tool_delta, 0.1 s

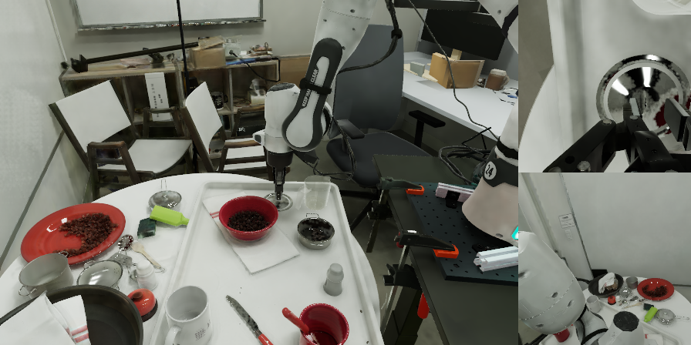R 60 599 845, 1 100 -2, -5 -1 -100, 26. Camera 638, 0 52 85, 100 0 0

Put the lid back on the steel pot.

R497497513502500500501
